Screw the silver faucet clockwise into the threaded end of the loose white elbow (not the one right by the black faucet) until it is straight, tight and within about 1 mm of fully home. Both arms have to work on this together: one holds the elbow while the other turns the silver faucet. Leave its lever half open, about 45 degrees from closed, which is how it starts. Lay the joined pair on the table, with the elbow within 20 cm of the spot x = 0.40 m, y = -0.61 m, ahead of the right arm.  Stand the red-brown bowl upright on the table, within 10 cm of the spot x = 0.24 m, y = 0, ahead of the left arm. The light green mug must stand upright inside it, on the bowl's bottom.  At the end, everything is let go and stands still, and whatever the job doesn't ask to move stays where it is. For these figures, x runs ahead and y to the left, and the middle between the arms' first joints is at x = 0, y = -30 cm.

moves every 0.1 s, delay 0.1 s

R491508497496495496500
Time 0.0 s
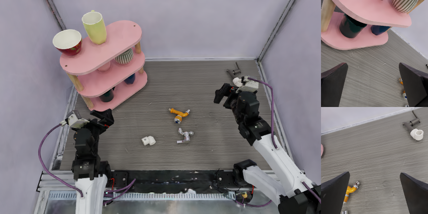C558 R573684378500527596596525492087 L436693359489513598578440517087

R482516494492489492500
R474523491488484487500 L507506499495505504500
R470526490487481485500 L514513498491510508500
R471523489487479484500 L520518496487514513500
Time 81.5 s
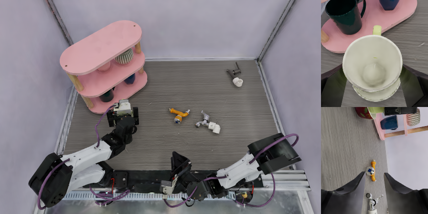C558 R513714317430517570511407534032 L454715373480525595598511517081

L495482505513495495490
L496480506513495495490
L496477506513495494490
L497474507513496494490
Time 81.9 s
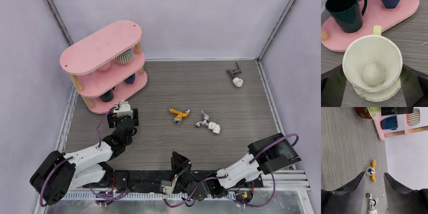C558 R513714317430517570511407534032 L453717373479525595598511519081

L497473507512496494490
L497474506512496494490
L497475506511496494490
L498476506511497494490
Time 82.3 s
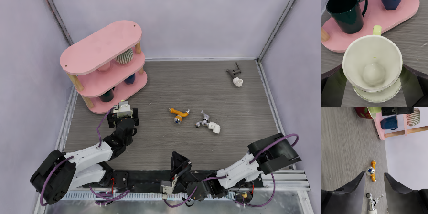C558 R513714317430517570511407534032 L453716373478523595597510520081

L499479505510497495490
L501484504508499495490
L501490503505499496490
L501495502503500497490
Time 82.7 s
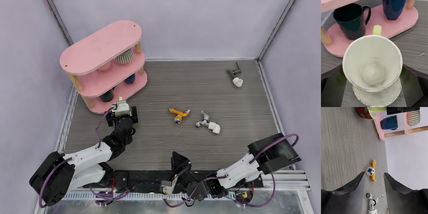C558 R513714317430517570511407534032 L452711374476516596597505523081

L502498501
L502500501
hold
L501502500
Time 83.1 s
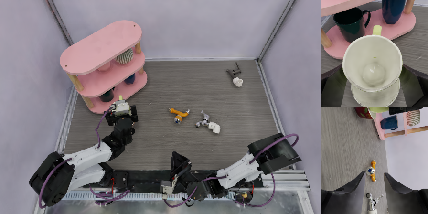C558 R513714317430517570511407534032 L453710375477515596597503523081

L501502500
L501502500
L501502500
L501502500
L501502500
L501502500
L501502500
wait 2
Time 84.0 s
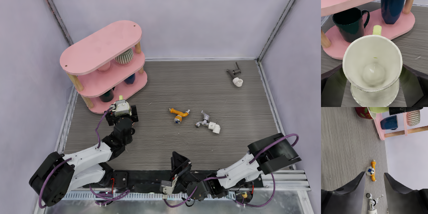C558 R513714317430517570511407534032 L453710375477515596597503522081

hold
hold
L501506495498500500490
L502510491497500499490
L503513488496500498490
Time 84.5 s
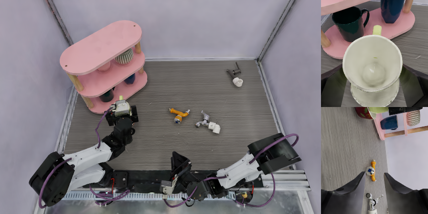C558 R513714317430517570511407534032 L453712374477516596597503522081

L502514486495500498490
L501513489497499498490
L498513492498498499490
L497512494499497500490
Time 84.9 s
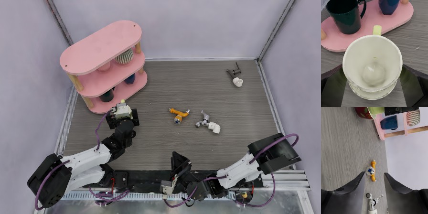C558 R513714317430517570511407534032 L454716371480521596598502520081

L497510497500497501490
L498507498501497500490
L498505500502497499490
L499502501503497498490
